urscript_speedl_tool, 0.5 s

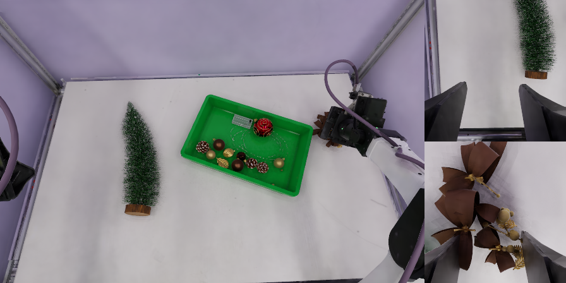R 398 713 352, 15 79 60, 95 5 -30, 62. L -351 400 129, -2 71 71, 100 1 2, 59. Camera 758, 0 91 41, 100 0 0

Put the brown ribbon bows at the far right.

speedl(in_tool([-0.010, 0.002, 0.011, 0.00, 0.00, 0.00]), a=5) # right
rq_move(193) # right
speedl(in_tool([0.000, 0.000, 0.000, 0.00, 0.00, 0.00]), a=5) # left
rq_move(85) # left
